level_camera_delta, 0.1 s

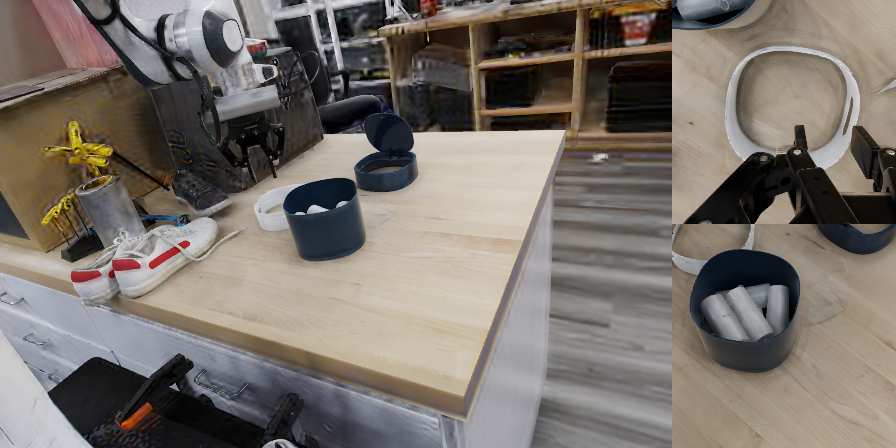R -216 317 855, 2 100 0, -99 2 -13, 39. Camera 423, -10 47 88, 98 20 0

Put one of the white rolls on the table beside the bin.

R532473453500476501499
